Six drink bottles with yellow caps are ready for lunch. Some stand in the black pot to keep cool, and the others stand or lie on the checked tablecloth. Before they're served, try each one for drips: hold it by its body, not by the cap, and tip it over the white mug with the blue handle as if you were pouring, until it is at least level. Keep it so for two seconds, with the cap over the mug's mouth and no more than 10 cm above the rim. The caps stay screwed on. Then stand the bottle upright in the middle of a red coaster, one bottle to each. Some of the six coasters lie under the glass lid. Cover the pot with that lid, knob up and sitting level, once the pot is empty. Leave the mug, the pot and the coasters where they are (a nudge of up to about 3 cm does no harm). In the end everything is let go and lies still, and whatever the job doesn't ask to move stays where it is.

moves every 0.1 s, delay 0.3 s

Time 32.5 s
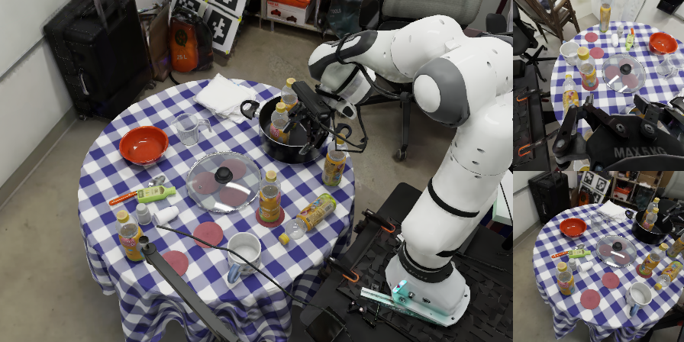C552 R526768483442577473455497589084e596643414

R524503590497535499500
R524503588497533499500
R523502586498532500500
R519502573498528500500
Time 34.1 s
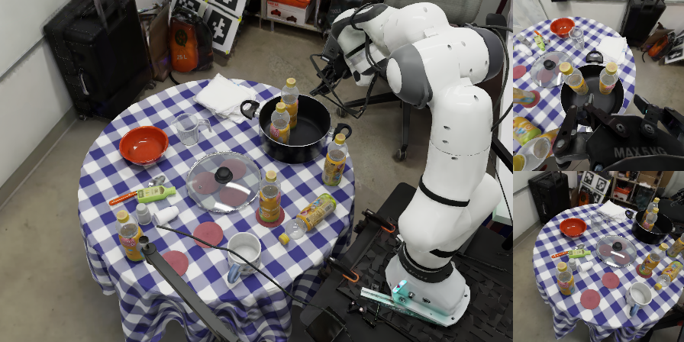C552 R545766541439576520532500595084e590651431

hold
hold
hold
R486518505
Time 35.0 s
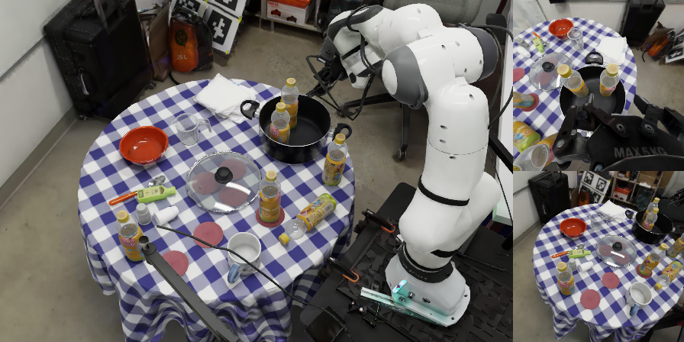C552 R541770542438576521534502594084e587653434

R477532516502498500500
R488514513
R496502510
R498496507502499501500
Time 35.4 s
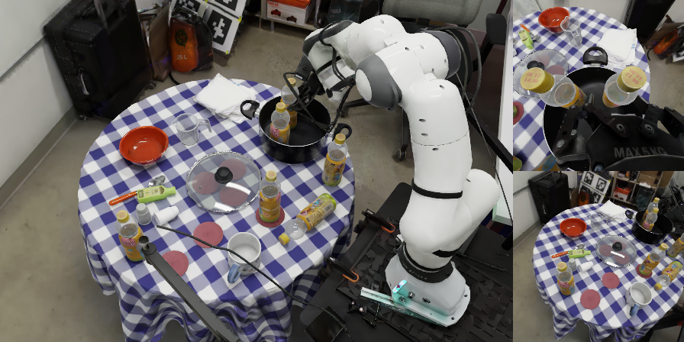C552 R527788545440578519533502594084e578663443

R499495504
R500496502
R500498501501499501460
R500500500501499501460
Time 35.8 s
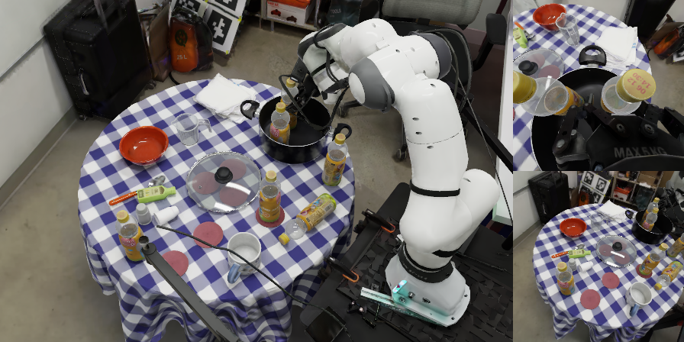C552 R525791547440577520533501594084e575667446

R499500499501499501460
R499500499501499500460
R498500499500499500460
R498500499500500500460
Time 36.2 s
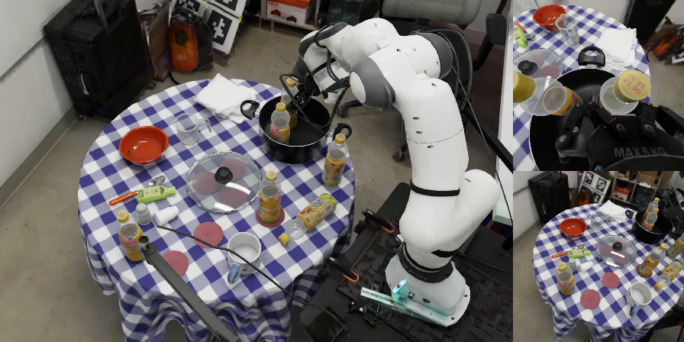C552 R526791548439577520532501595069e576667446

R498500499500500500460
R499500499500500500460
hold
hold
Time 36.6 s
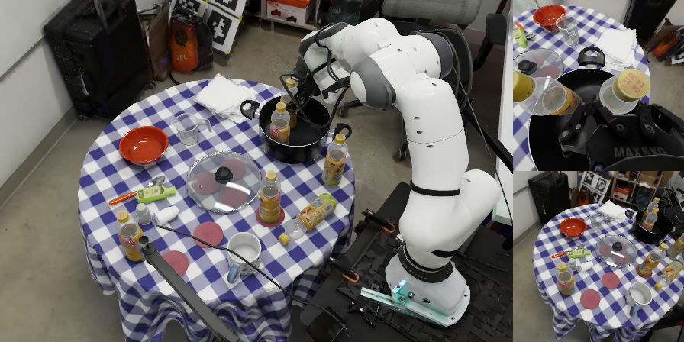C552 R526791548439577520532500595059e576667446

hold
R500475498
R500451497500499500490
R503422491499497497490
R506401483498495495490
R513403462495489490490
R519414443493484486490
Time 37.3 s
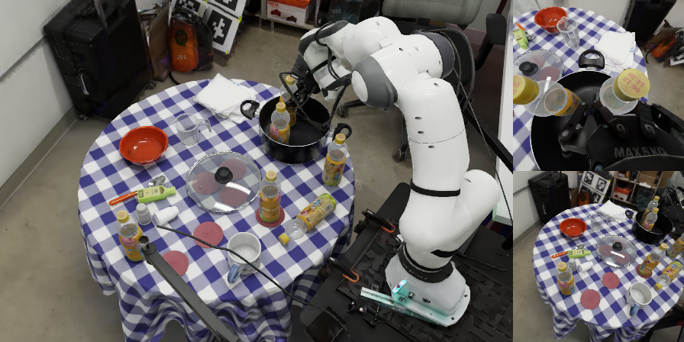C552 R525786549439577521531499595059e577665444

R523442424493478479490
R525464414493475475490
R517481410495473473490
R509488411497473472490
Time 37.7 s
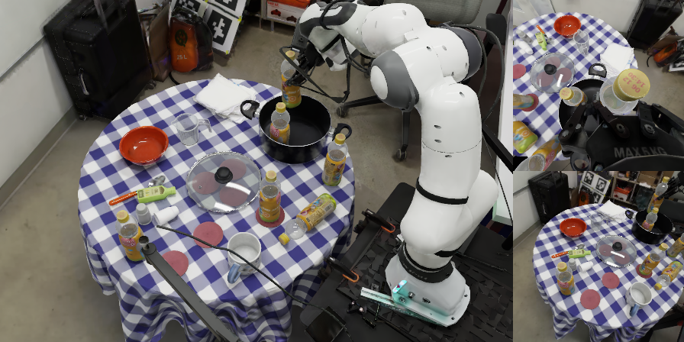C552 R526759544446583513517496598059e584654433

R497492415500472473490
R489493418503472474490
R479499421505471475490
R473504423507471476490
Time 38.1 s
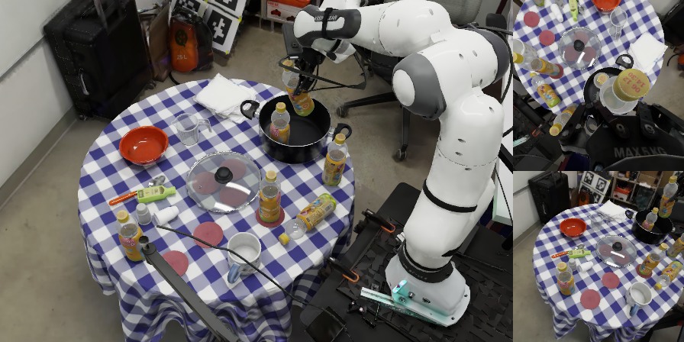C552 R528752522468595498487498599059e590646420

R468510427509471477490
R466514431511471478490
R466516435513471479490
R466517439515472480490
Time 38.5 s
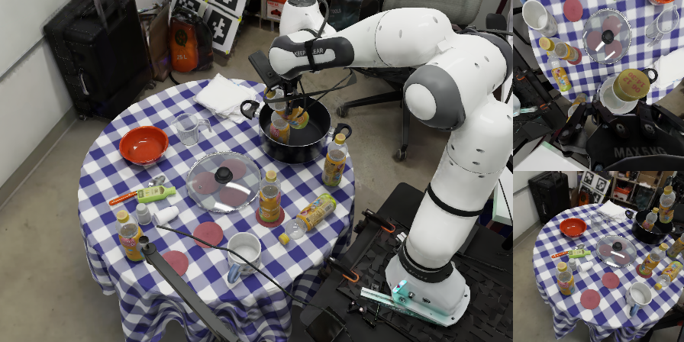C552 R517752499493600498455498589059e590643412

R466519443517472482490
R466522446519472483490
R469525448521472484490
R472526450523472485490
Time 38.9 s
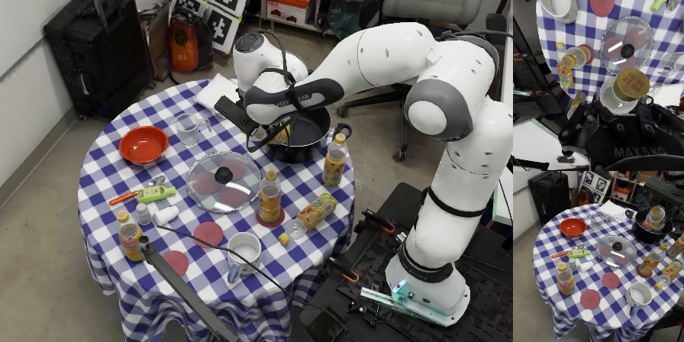C552 R503757478510599512428499569059e586644408

R479528453525473487490
R484529455527473489490
R493530460529474491490
R499530463530475493490
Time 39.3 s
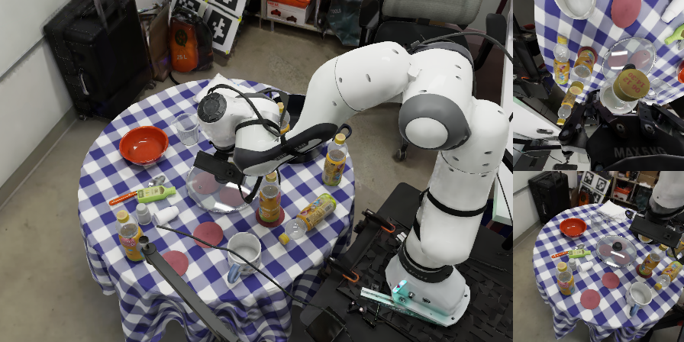C552 R491764459517592536410500543059e579645404

R506528469531477495490
R510526474531478497490
R511520482528481499490
R511515488525484501490
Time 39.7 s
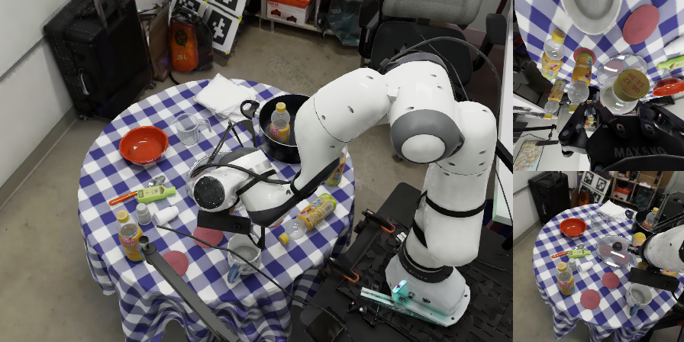C552 R486774444510577563401500515059e571648399

R507506497517490502490
R504498504512494502490
R501492509508497502490
R500489511506499502490
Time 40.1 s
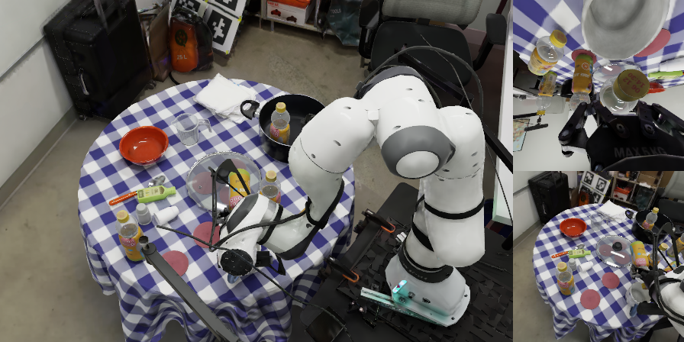C552 R489784435497560580400501495059e565651394

R501489510505499502490
R501489510505500502490
R502491508504500502490
R502493506503500501490
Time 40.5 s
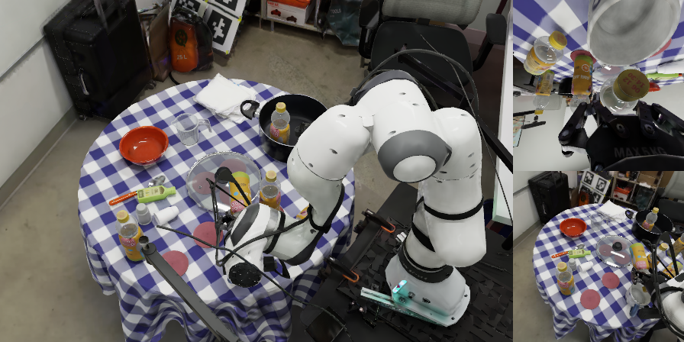C552 R490785434494557582400501492059e563652393

R502495503
R502496500
R501498499
hold
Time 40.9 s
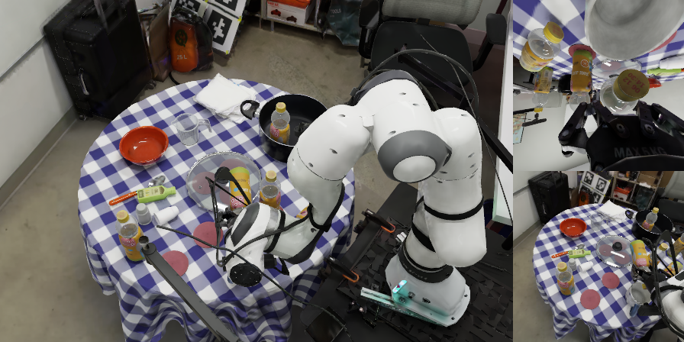C552 R490783437493553584400500492059e563652393

hold
hold
hold
hold
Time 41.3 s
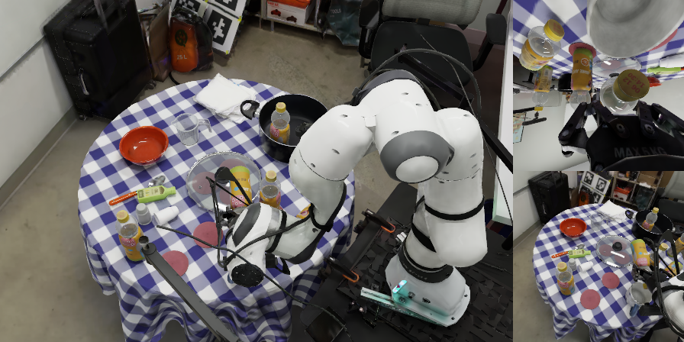C552 R490782437493553585400500491059e564652393

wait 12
R490499493490505499490
R480497486479509499490
R469493479468513499490
R460487477462515500490
R457484477461515502490
R457485476461514504490
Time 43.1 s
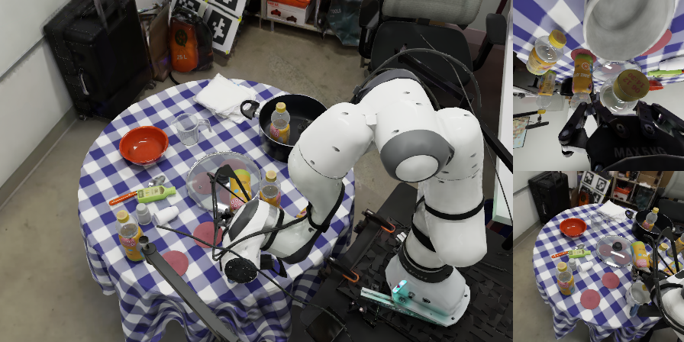C552 R488783434498561579400500497059e564651393

R459488476463513506490
R461491475464512507490
R461492475465512508490
R460492475465512509490
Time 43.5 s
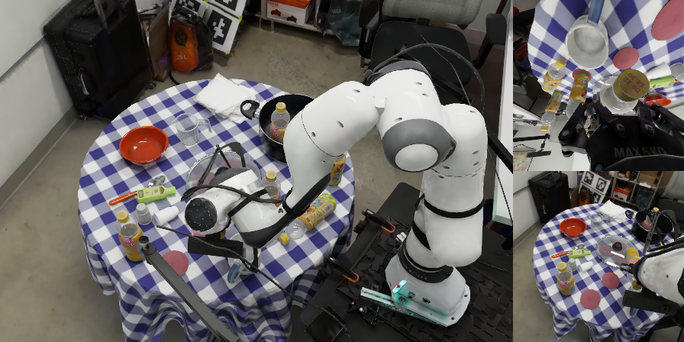C552 R478779428507587550401500515059e567650398

R457494475465512510490
R455495476465513511490
R453497476465513513490
R451497477466513514490
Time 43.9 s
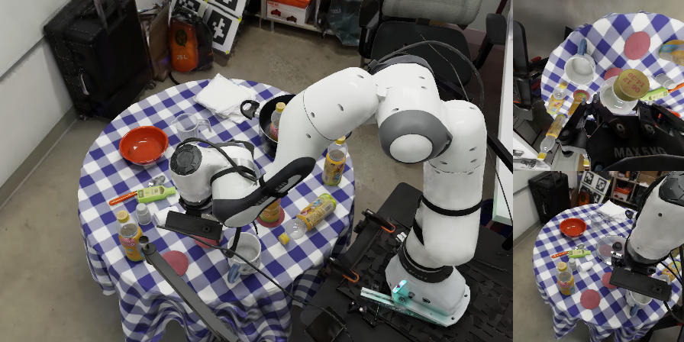C552 R468776421505599516404500528059e567650402

R449498477466513516490
R448499477467514517490
R448502478468514518490
R448504480470514518490
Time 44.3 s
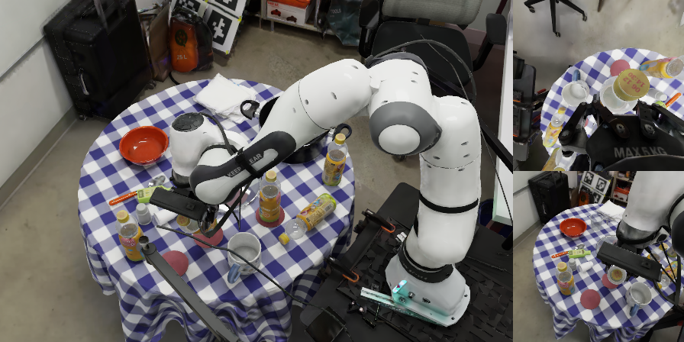C552 R458774415492598482409500541059e565653408

R454513483475512515490
R459521486479511513490
R470534491486507509490
R478544495492505506490
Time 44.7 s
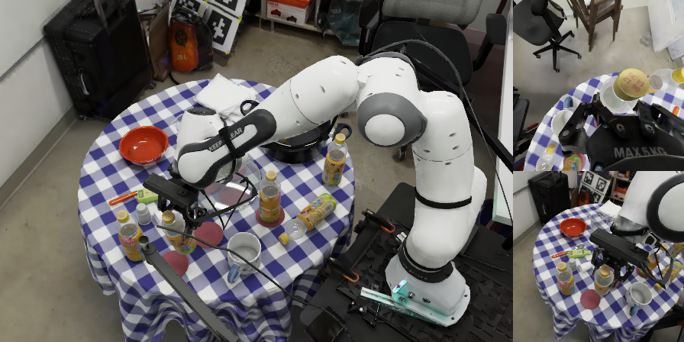C552 R446775408472585456415500553059e561657415

R485537498496503503490
R489525500498501501490
R489510500
R488500500
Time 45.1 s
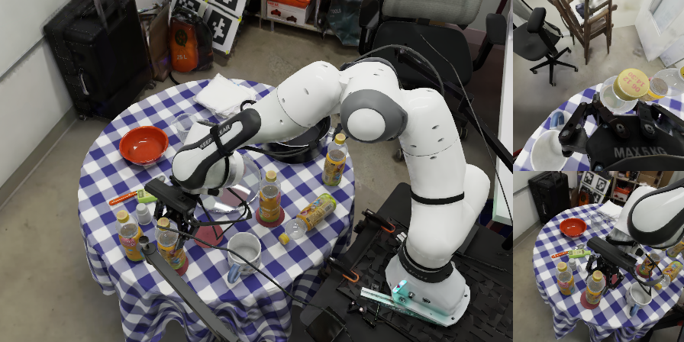C552 R441785406464578448418501558059e556664421

R490500500
R491500500
R492500499
R492500499
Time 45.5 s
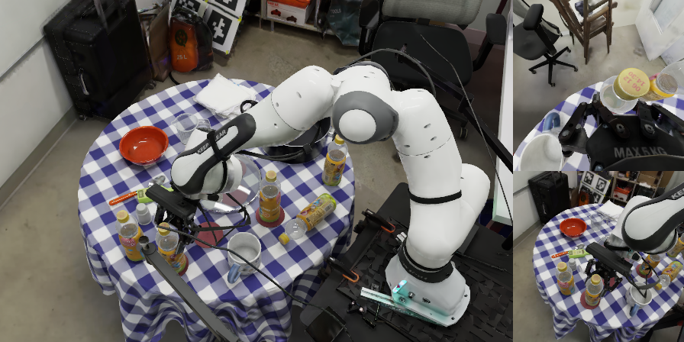C552 R440790406464577448418501558059e553667423

R493500499
R495500499
R497500499
hold
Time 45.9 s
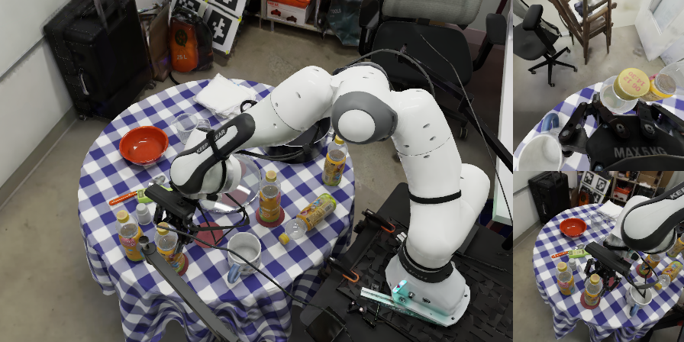C552 R439790406463577448419501558059e553668424

hold
hold
hold
R500500500500501500525
